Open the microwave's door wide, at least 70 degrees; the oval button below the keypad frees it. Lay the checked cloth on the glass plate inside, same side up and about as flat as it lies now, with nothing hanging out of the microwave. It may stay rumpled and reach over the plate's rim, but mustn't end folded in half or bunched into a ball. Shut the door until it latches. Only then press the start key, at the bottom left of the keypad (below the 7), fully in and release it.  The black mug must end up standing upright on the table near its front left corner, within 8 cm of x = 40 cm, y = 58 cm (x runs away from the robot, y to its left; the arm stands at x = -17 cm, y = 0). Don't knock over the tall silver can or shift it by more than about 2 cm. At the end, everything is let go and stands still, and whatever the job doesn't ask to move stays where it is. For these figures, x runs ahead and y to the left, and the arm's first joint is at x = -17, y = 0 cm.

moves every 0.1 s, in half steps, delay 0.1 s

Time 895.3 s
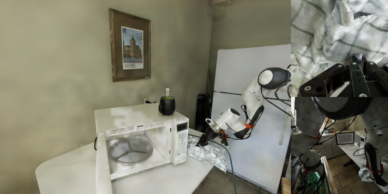C513 R590652477445581519466500406009e664528417

R501500498500500500491
R501500498500500500491
hold
hold
hold
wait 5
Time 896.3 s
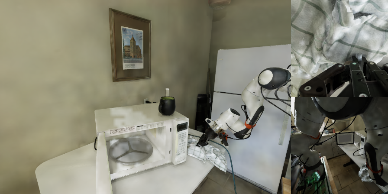C513 R590652476445581519466499406009e664527416

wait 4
R504468500503506493491
R510438497506514485491
R513406494508522480491
R516380491510530476491
R517360485507536481491
R519350480505540487491
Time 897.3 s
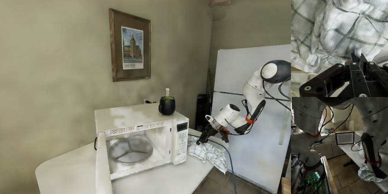C513 R591644476452584525459504409009e660517410

R520344471499542497491
R524344462496542505491
R525348439494536509491
R528356419494532510491
R534368389500526506491
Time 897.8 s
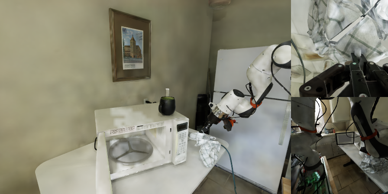C513 R593622472460585534441505419009e652499392

R539378365507522505491
R529392346513522505491
R520404338519526507491
R494424332518532514491
R467438330516536519491
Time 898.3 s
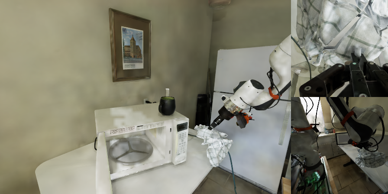C513 R598604448463583541430504429009e659486361

R436452337511538526491
R418462344507538531491
R398468367505532530491
R381472383506528528491
R359474405506520524491
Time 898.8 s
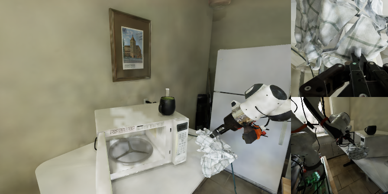C513 R585601418463577551417497444009e666484333

R341478419503514519491
R324482429502510512491
R310486437498508506491
R295492435494504498491
R287500434490502492491
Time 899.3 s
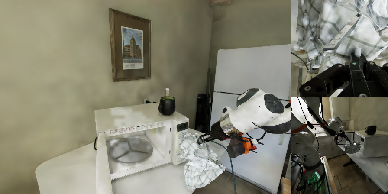C513 R561600403465573559412495454009e663484331

R283506435487500490491
R279512433486500492491
R285516446487500495491
R290518459490500498491
R306520485493502501491
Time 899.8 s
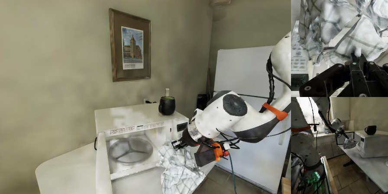C513 R531601392472576558410501456009e645486347

R320520508497502503491
R339520541502502505491
R354518564505504509491
R367518589507504509491
R379518604508506512491
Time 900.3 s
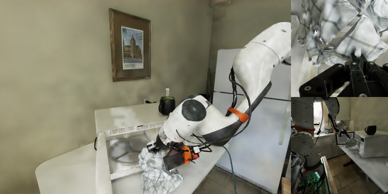C513 R509606396476577559409504458009e626495363

R387520610512506513491e418572545
R392520610514506514491e421572537
R397522601519506516491
R398524593522506520491
R402530588526508521491
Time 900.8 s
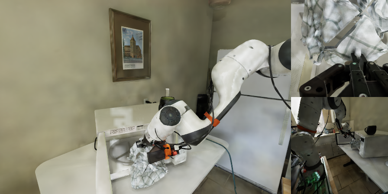C513 R497612417477572566407505462009e615505372

R406534585528510522491
R409536582530510521491
R410536580532510522491
R412534579532508522491
R415534578532506522491
